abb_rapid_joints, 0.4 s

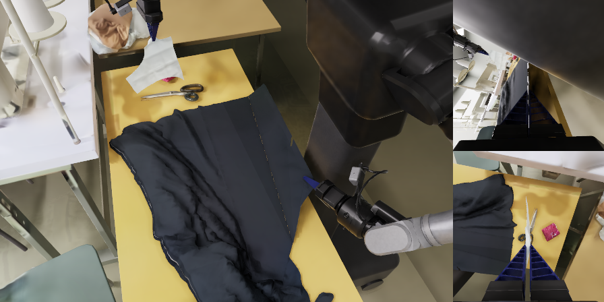R joints 73 -139 -57 -62 -129 65 -111, 429 -488 271, 14 3 -99, 21 -98 0, 9. L joints 26 38 -35 -89 -43 -50 117, 75 47 63, 26 -94 -22, -56 4 -83, 4. Camera 463 556 904, -17 -62 -77, -96 27 0
T_ROB_R: MoveAbsJ [72.9,-138.8,-57.3,-62.1,-129.3,65.2,-111.0], vmax, fine, tool0;
T_ROB_R: g_MoveTo 8.6;
T_ROB_L: MoveAbsJ [26.1,37.7,-34.7,-89.4,-42.6,-49.9,116.9], vmax, fine, tool0;
T_ROB_L: g_MoveTo 3.6;

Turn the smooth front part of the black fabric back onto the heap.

T_ROB_R: g_MoveTo 0.0;
T_ROB_L: MoveAbsJ [26.4,37.7,-32.3,-89.9,-32.9,-56.3,108.6], vmax, fine, tool0;
T_ROB_L: g_MoveTo 0.0;
